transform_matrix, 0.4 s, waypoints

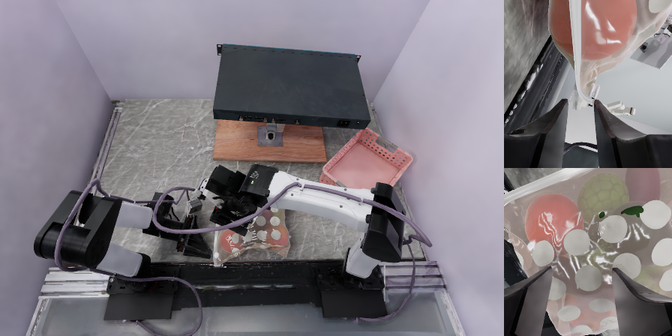R 136 19 138, 10 28 -95, 93 -36 -1, 60. L 70 119 64, -20 -95 -24, 12 -27 96, 26. Camera -122 9 855, 52 -3 -86, -2 -100 2
right matrix: 0.346 0.932 0.103 0.136 0.889 -0.361 0.281 0.019 0.299 -0.006 -0.954 0.138; gripper: 0.060
left matrix: 0.973 0.118 -0.196 0.070 -0.159 -0.269 -0.950 0.119 -0.164 0.956 -0.243 0.064; gripper: 0.026

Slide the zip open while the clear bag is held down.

right matrix: 0.364 0.927 0.088 0.135 0.899 -0.375 0.227 0.009 0.244 -0.004 -0.970 0.132
left matrix: 0.976 0.125 -0.181 0.083 -0.153 -0.205 -0.967 0.124 -0.158 0.971 -0.181 0.078
